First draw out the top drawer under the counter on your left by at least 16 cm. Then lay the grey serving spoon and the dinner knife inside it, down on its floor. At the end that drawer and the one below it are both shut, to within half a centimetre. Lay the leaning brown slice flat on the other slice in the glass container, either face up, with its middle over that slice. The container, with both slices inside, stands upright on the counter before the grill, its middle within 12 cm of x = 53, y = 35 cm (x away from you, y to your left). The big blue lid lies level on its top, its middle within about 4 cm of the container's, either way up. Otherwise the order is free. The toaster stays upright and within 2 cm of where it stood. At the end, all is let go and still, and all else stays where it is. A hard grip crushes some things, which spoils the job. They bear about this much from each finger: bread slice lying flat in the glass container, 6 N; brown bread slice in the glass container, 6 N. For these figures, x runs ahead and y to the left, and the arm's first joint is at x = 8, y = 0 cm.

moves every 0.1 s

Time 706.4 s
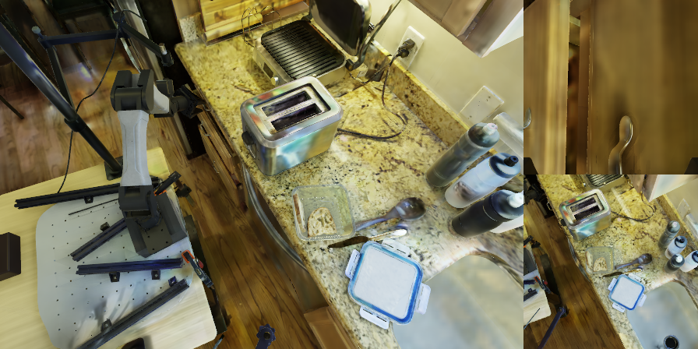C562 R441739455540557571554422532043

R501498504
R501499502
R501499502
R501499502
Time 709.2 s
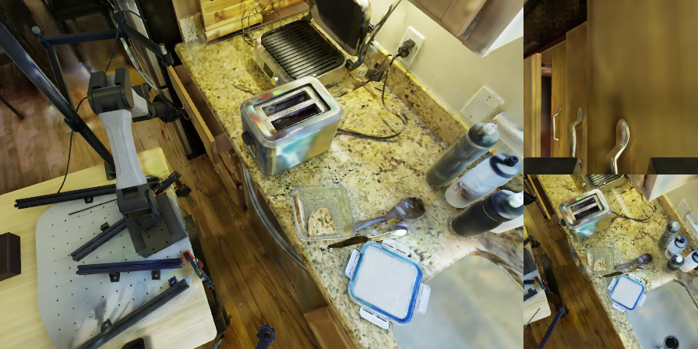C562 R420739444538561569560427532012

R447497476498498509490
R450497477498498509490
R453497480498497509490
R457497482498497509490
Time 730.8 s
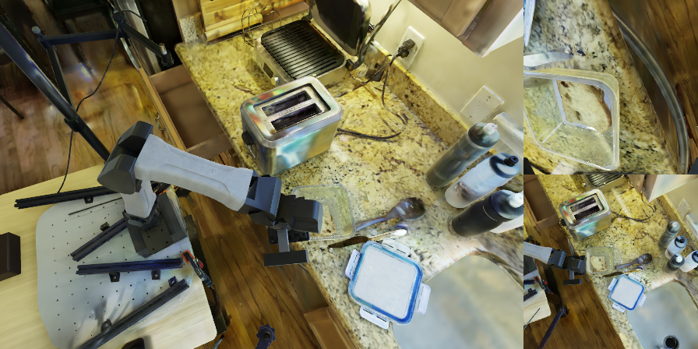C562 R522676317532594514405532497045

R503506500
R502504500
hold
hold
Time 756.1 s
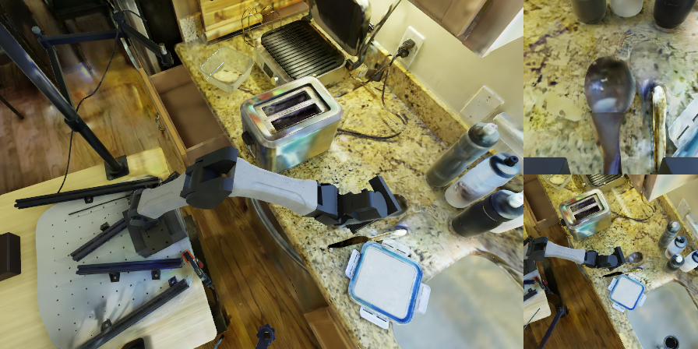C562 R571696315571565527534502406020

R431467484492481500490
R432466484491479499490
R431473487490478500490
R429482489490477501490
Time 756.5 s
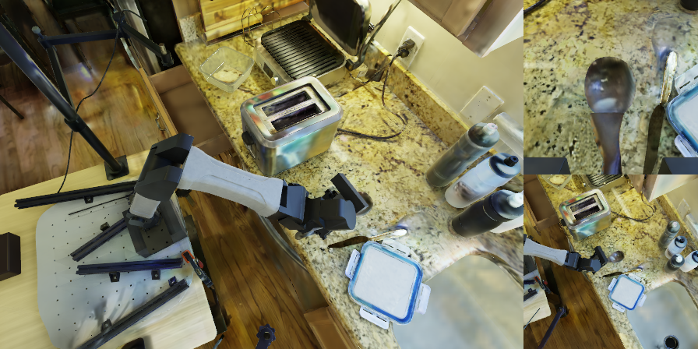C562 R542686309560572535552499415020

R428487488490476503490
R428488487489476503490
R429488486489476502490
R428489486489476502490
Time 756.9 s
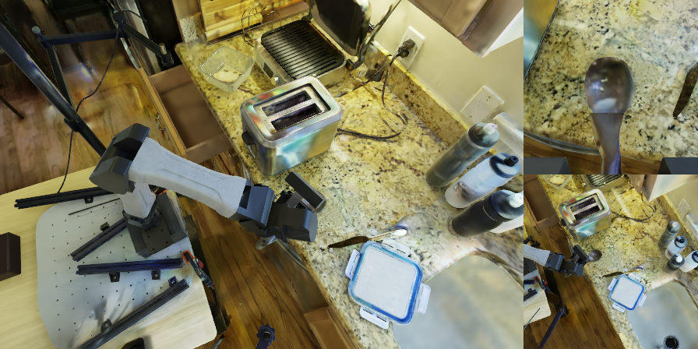C562 R518682306545580540568499426020

R426493496490473503490
R424498504492471504490
R426505526495467504490
R430510541498465504490
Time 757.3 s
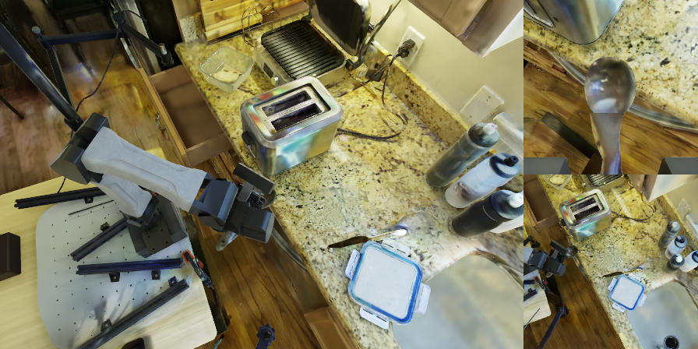C562 R489680308526585546584503446020

R439515558501465505490
R447518569504465506490
R455520573506468506490
R458520573507471506490
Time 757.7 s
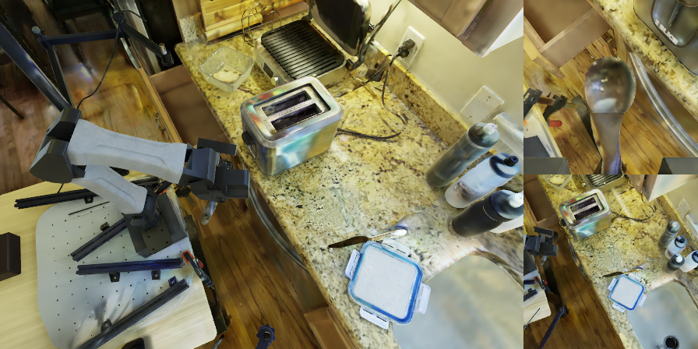C562 R467686332497584554599510490020

R461521571506475506490
R461521570506480507490
R459523568504485509490
R459525566502489510490
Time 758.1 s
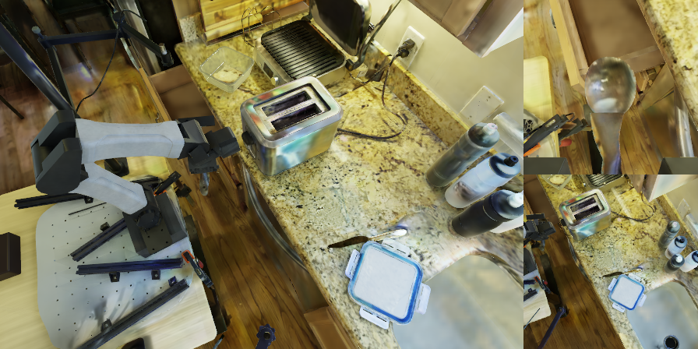C562 R456693356480581556597509522020

R460528564500494511490
R461533561498497512490
R463535561497500511490
R465536562497502510490
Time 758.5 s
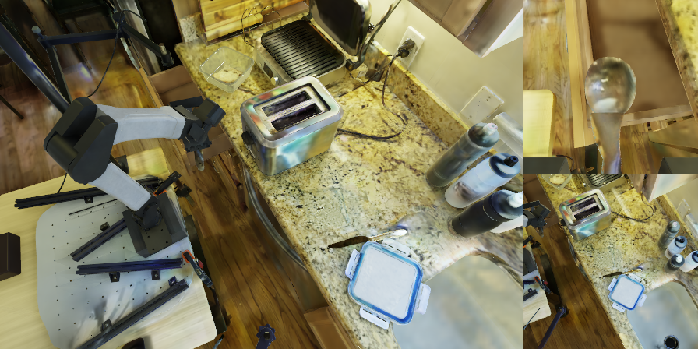C562 R447701378471577557593509535020

R468536564497503508490
R472535566497503506490
R477531575500502503490
R481526583504502501490
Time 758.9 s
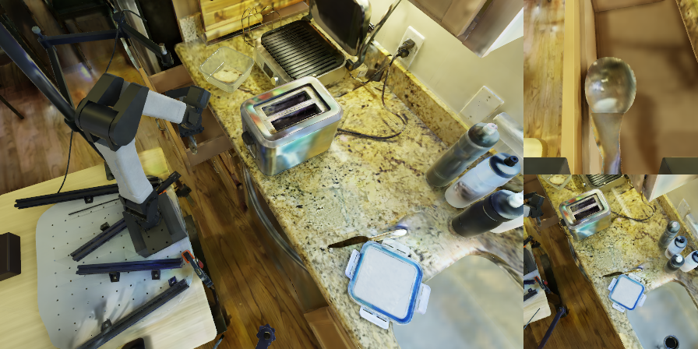C562 R435713404464574558590511541020

R481526582505501501490
R480529577505501502490
R480532572505500502490
R480534568506499502490
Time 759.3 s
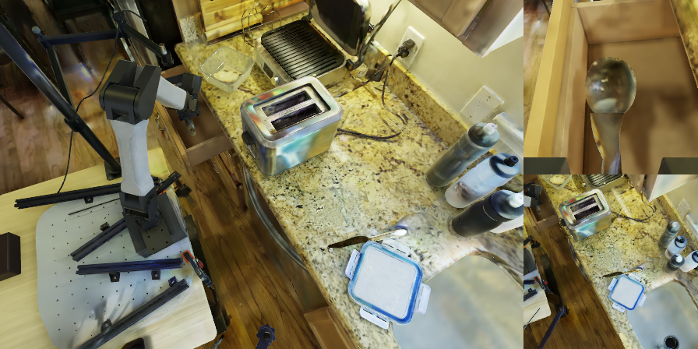C562 R428722429461568563588508546020

R482538557505499502490
R485542548505500502490
R489545530502501503490
R493546518500502503490
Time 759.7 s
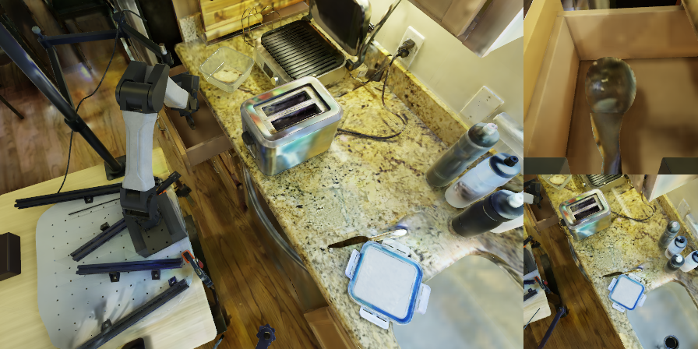C562 R423734443459563566587506549020

R496537511500502502490
R497528512502502501490
R497516511
R497510510
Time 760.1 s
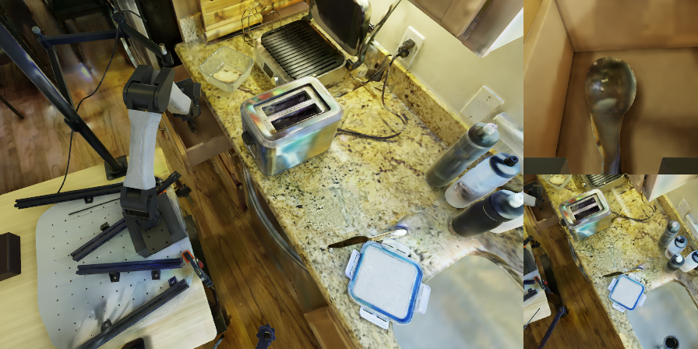C562 R423741444459562567587506548020

R498508508
R498508507
R498509506
R498509506
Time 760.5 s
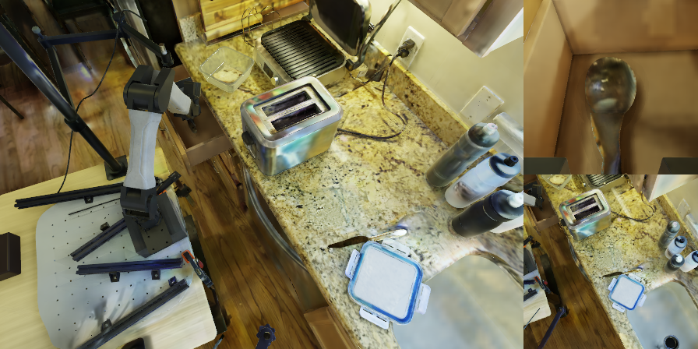C562 R423741445459561568587505548020

R498508503
R499506502
R501502502
R502500502
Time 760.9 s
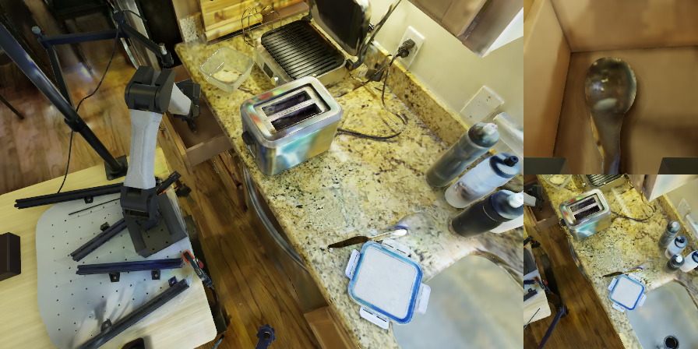C562 R422743446459561567588506547020

hold
hold
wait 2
R500500500500500500515
R500500500500500500515
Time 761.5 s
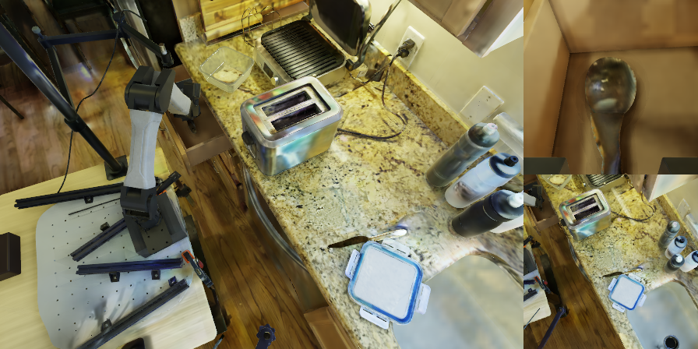C562 R422743446459561568588506547028

R500500500500500500515
hold
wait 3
R503491498
R505482497501500499500
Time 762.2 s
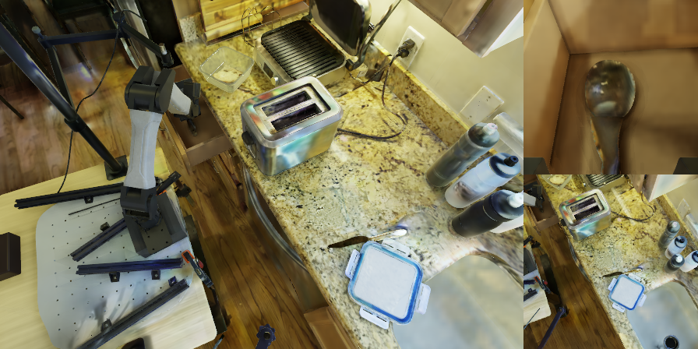C562 R422743446459561568588506547034

R511464490501500496500
R516445483502499494500
R526436465501500490500
R535437450501500486500
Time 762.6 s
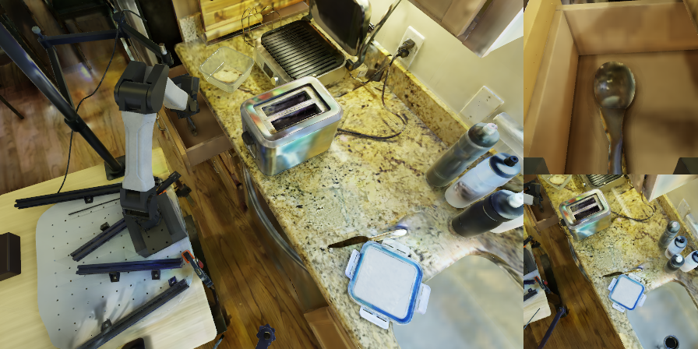C562 R425729438462565566588504547034

R539447436498501483494
R540455431497501482494
R543461429498503481500
R546463428498504481500
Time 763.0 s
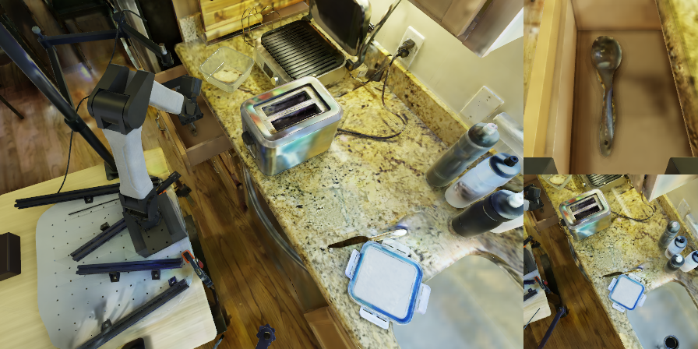C562 R437715416474572564590494543029

R550468427498507482500
R552472426498508483500
R554476426498510484494
R554480426499511484494
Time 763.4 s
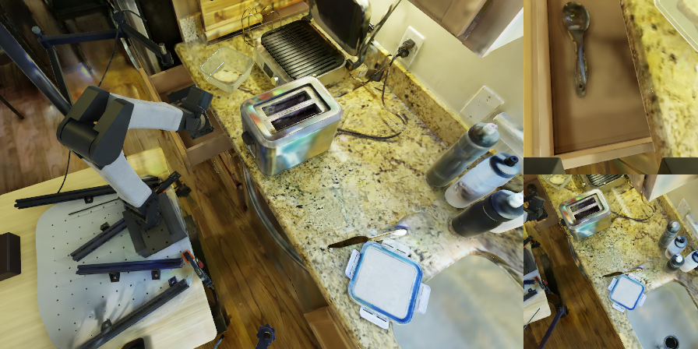C562 R453705396491576565593483533024

R554481427499511484500
R552482426498511484500
R550483427497511485500
R547484427496510485500
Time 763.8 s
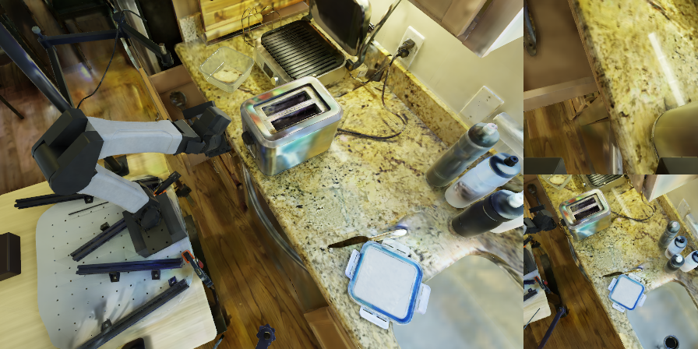C562 R475697370518575563594468512022

R543487426495510487495
R540488427495509488495
R539488430495509488500
R541485434495508488500
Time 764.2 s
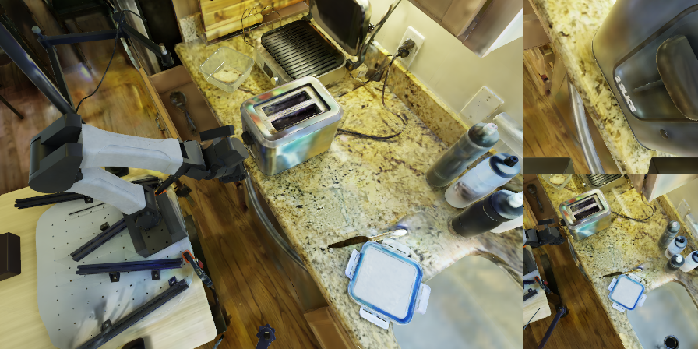C562 R490694345537576554591459496017

R546483438494508487496
R551484439492507488500
R553489440490507489500
R556490440489506489500
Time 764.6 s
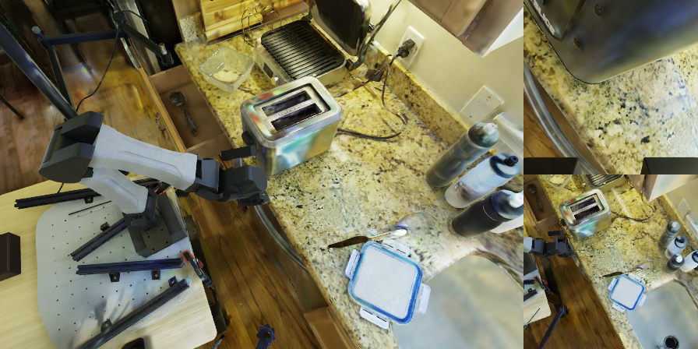C562 R505691327550575544586451487012

R559491440487506488500
R561493439485507489500
R561494438484508490496
R561495436483508490500
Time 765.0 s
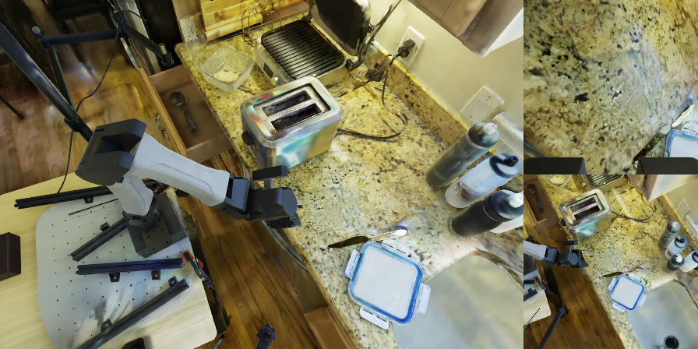C562 R529690306563572528577438486006

R561494434482509490500
R561494434482509490500
R561493434482510490500
R560493433482510491500
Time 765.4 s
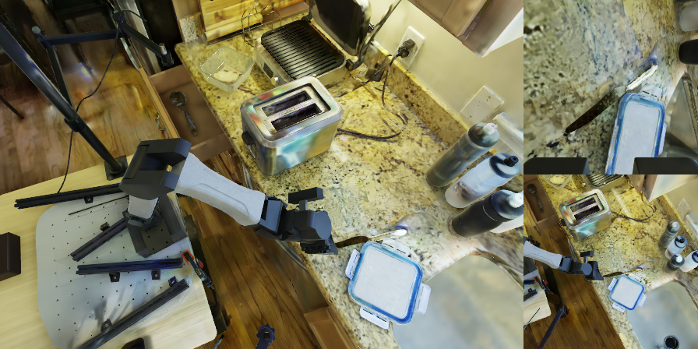C562 R552689287574566510567427489006

R550492442485509492494
R540491451487508493494
R521492470491505496500
R508495483494502498500
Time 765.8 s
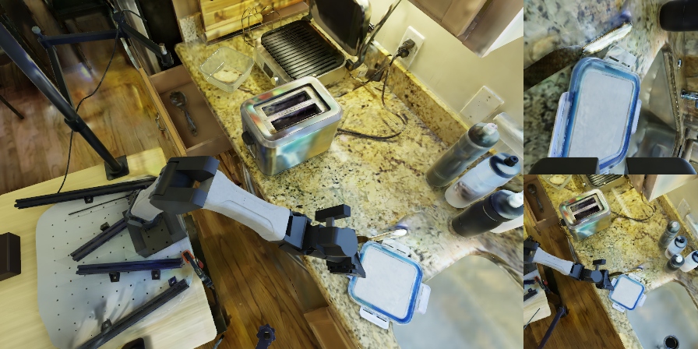C562 R565688274579561497561421492000

R501497491496501499500
R500498492496500500500
R499500493
R499500494
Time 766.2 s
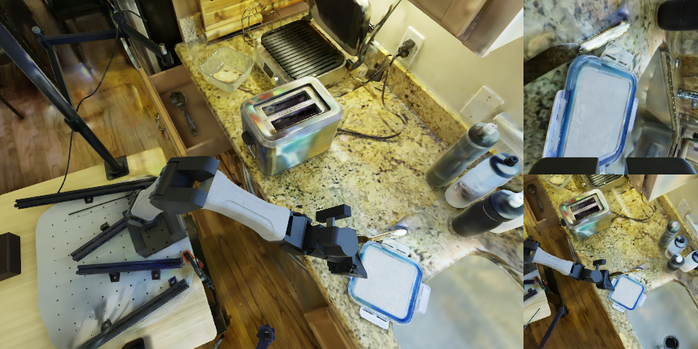C562 R566687274580560497560420494000

R499500494
R499500495
R499500497
hold
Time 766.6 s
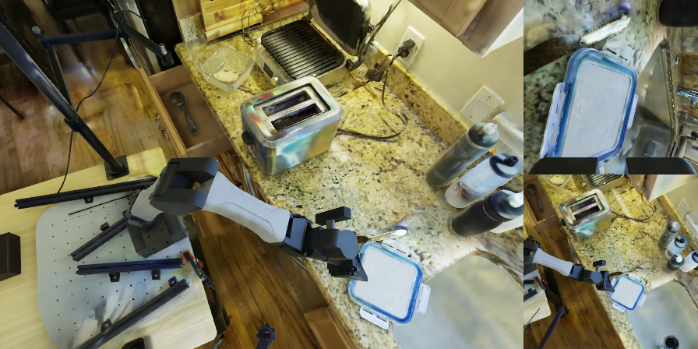C562 R566687272580560495560420495000

hold
hold
R507506501
R515510501501500499500
R526517502
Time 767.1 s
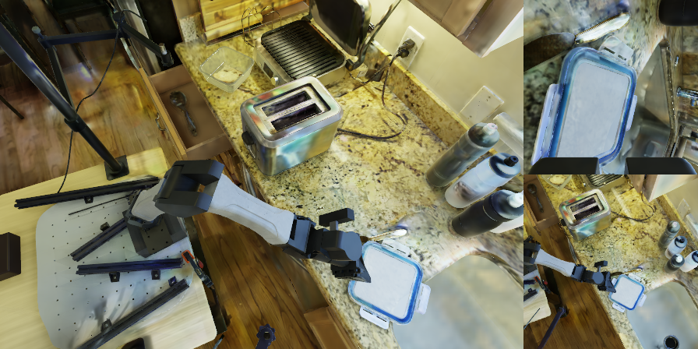C562 R569688271580560495560420495000

R533521504501500498500
R530516504
R527516508501500497500
R525512509501500496500
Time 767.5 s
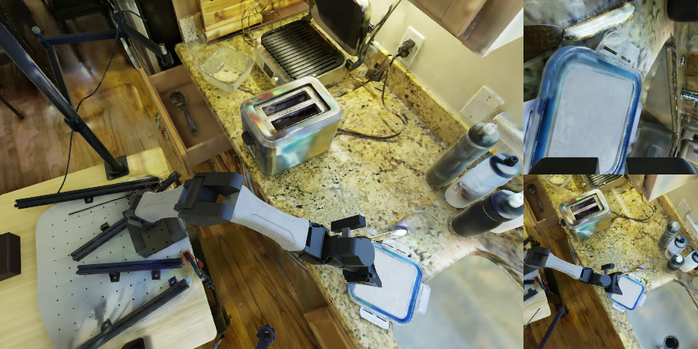C562 R578695270581559494559419496000

R523512509501500497500
R518511508502500498500
R512507508
R506507508
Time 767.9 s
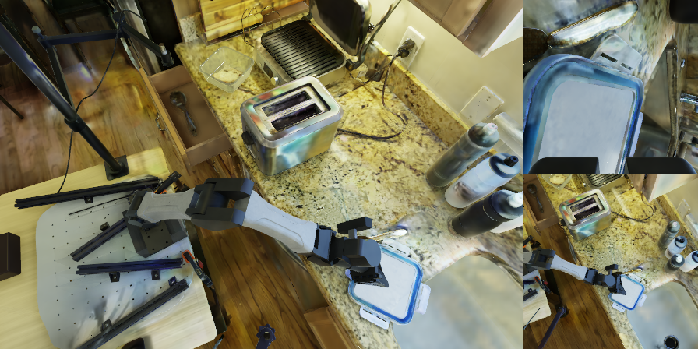C562 R583699270581558494558418496000

R503508508
R502510508
R501512508
R500513509502500499500
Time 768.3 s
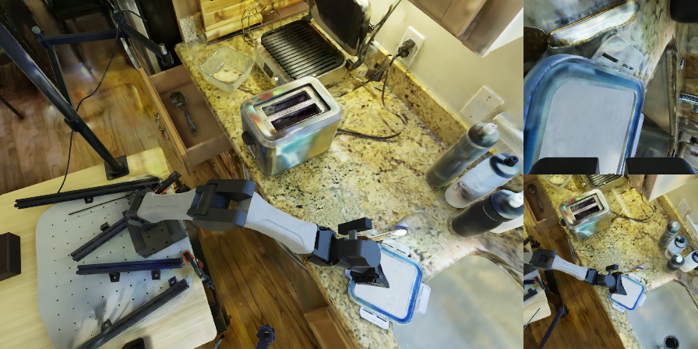C562 R584700270582556494556417497000

R499515509
R497518509
R495520510503500502500
R495520510503500503500
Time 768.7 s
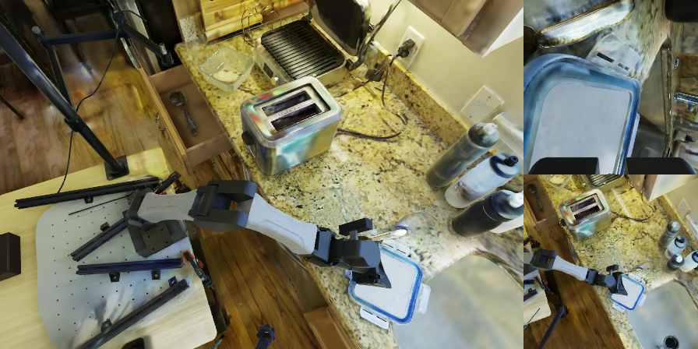C562 R585700270584554494554416497000

R494519510503500503500
R494518510503500503500
R494517510503500503500
R494517510503500503500
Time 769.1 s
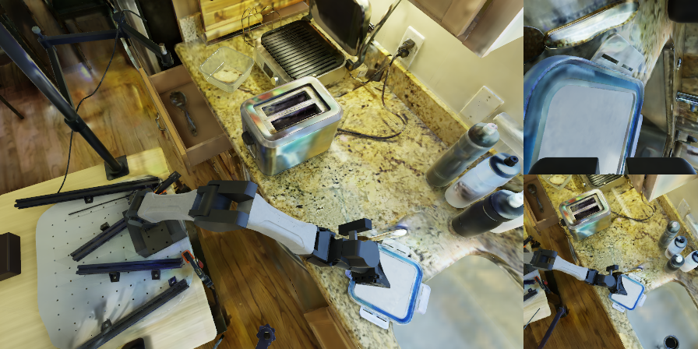C562 R584701270583555494555416497000

R495514509503500502500
R497509506
R497508504
R497508504
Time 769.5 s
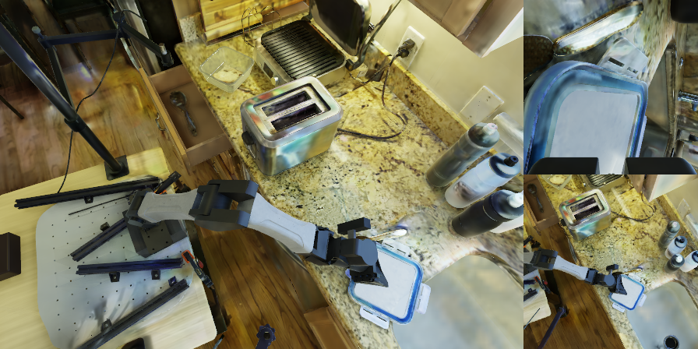C562 R584702271584554493554416496000

R497507504
R497507504
R497507504
R497507504
R497507503
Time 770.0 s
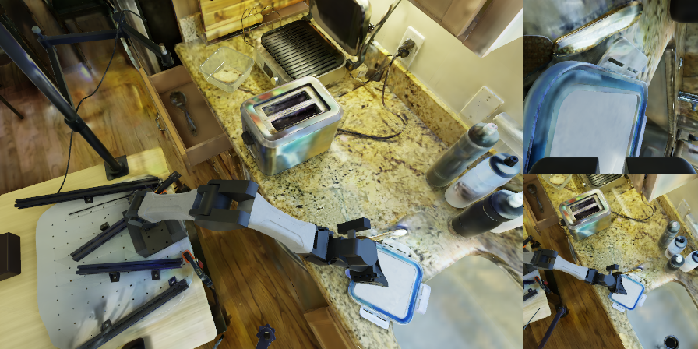C562 R584702271584554493554416496000

R498507503
R498506503
R498506503
R498506503
R498506503
R499505503
R499505503
R499504502
R499504502
R499504502
R499504502
R499505502
R499504502
R499504502
R499504502
R499505502
R499504502
R490507491501500502500
R480509480501500503500
R482510480501500503500
R478510470
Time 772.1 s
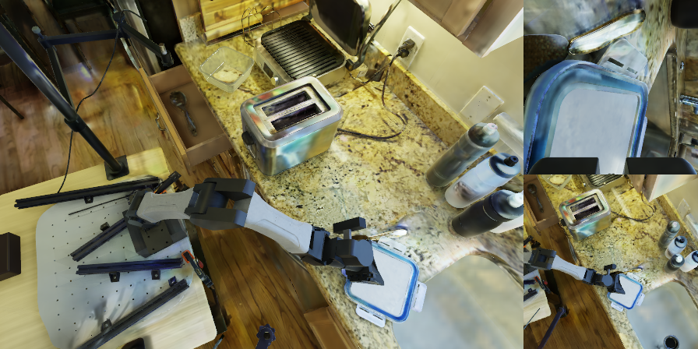C562 R581702272583555497555416495000

R473509458
R466510448499503502500
R463509441498504502500
R462509439497505502500
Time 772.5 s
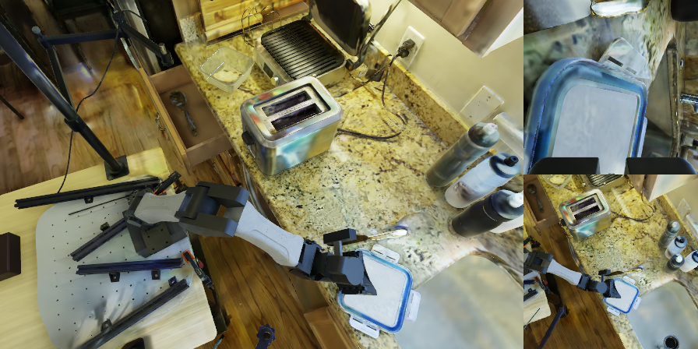C562 R574702264584554502554416495000

R462509439496506502500
R462508442496506502500
R464508445496506503500
R470508452496506503500
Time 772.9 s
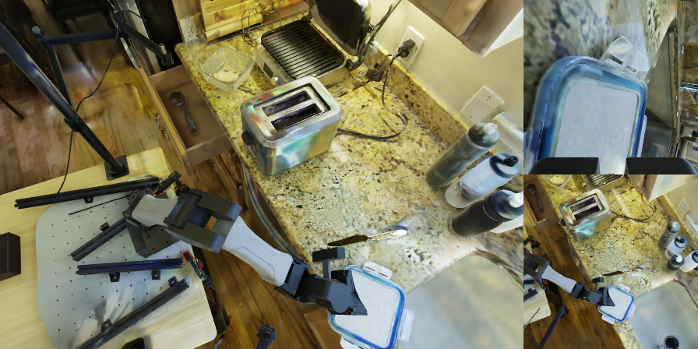C562 R567702253585553502553415495000

R478506462496506502500
R483506470496506503500
R486506474496506503500
R486506474496507503500
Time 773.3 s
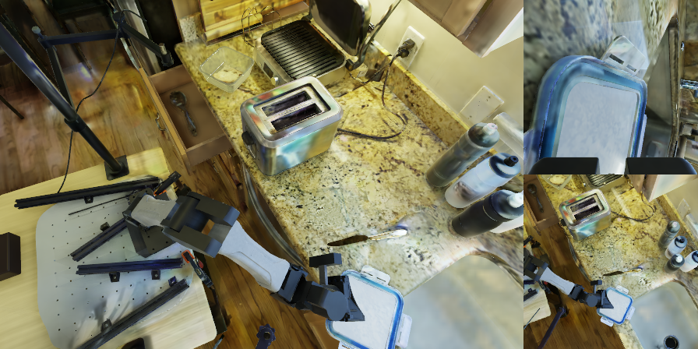C562 R565702251585553502553415496000

R487497475496506501500
R488487476496505499500
R491477478496504497500
R495468480496503495500
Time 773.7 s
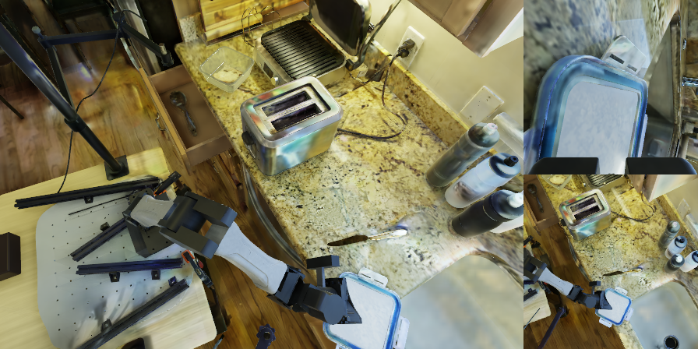C562 R563702249584554502554416495000

R498470482496502495500
R500470483496502494500
R501470484495502494500
R501470484495503495500
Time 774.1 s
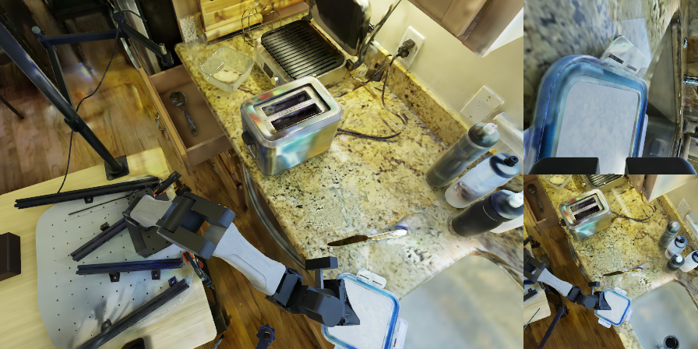C562 R562702249584554502554416494000

R502470484494503495500
R502470484494503494500
R503471485494502494500
R504472489495502494500
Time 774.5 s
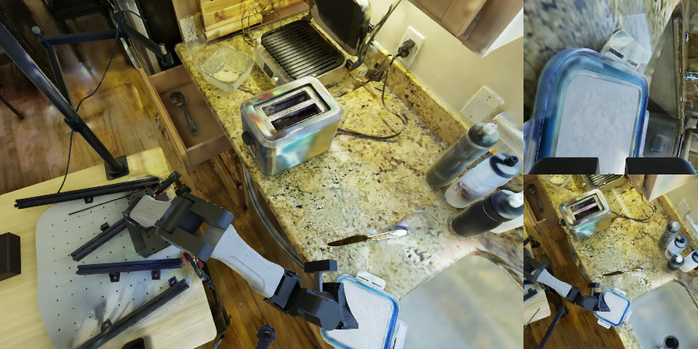C562 R560702247584554501554416493000

R507473493495500494500
R509474499496499495500
R509480501497498496500
R508486501498498497500
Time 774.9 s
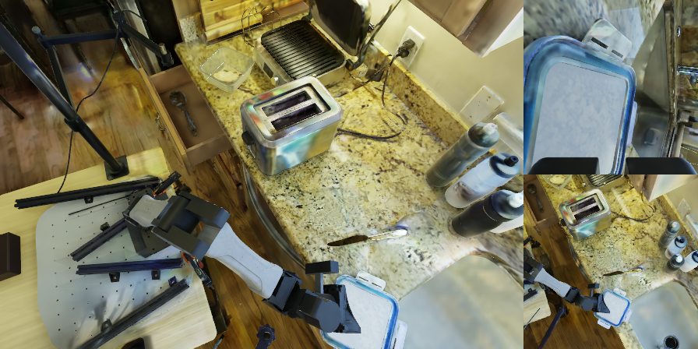C562 R560698244585552497552415494000

R507491501498499498500
R507492501498499498500
R505493500
R504496500
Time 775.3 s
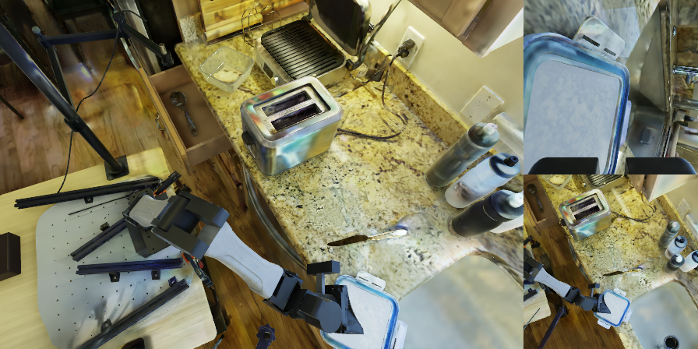C562 R561695244586551497551414495000

R502499501
R501500501
R501501502
R501501502
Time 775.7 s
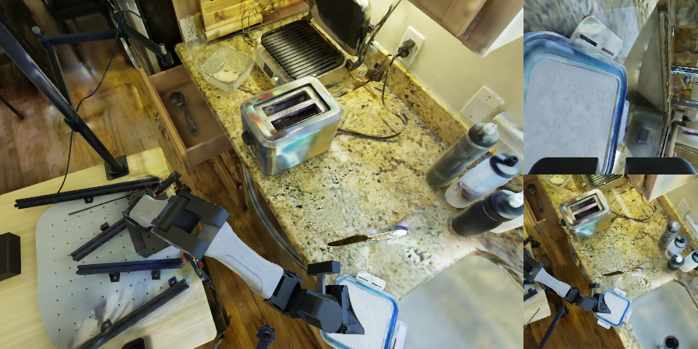C562 R562695244586550497550414496000

hold
hold
hold
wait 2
R501498507505502500514
